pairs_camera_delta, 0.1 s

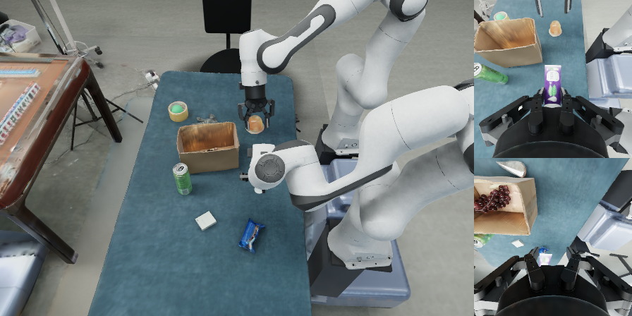R 77 -122 1180, 9 91 40, 98 -15 12, 62. L 73 70 1063, -2 14 99, 100 2 1, 33. Camera 1101, 0 -61 -79

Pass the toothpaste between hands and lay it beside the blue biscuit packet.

R: position x=-20 y=-24 z=+25 rotation rx=+0.7 ry=-3.5 rz=-6.3 grip=+1 | L: position x=-11 y=+33 z=-14 rotation rx=+1.7 ry=+2.0 rz=+1.0 grip=-33
